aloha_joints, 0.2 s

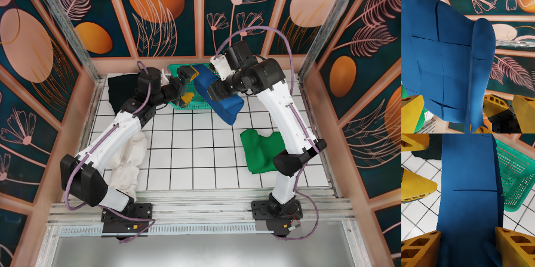R joints 35 105 135 -81 -2 -4, 350 -68 352, 49 37 -79, 61 -79 0, 51. L joints -27 86 77 -7 25 -85, 380 24 341, 57 -78 -25, 17 -19 97, 91. Camera -165 5 946, 49 0 -87, -2 -100 -1
[-0.476, 1.497, 1.348, -0.129, 0.445, -1.481, 0.98, 0.613, 1.838, 2.351, -1.414, -0.041, -0.066, 0.55]

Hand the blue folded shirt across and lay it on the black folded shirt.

[-0.513, 1.606, 1.454, -0.085, 0.382, -1.497, 0.99, 0.613, 1.838, 2.351, -1.414, -0.041, -0.066, 0.38]
